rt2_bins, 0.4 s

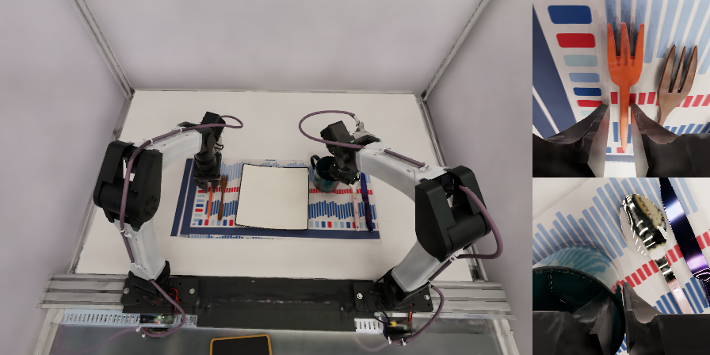R 335 -200 59, 44 -28 -86, -53 -85 1, 8. L 313 210 17, 7 4 -100, 1 -100 -4, 18. Camera -124 16 842, 50 2 -87, 2 -100 -1

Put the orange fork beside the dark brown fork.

0 123 126 129 125 132 128 154 118 132 146 131 139 129 192
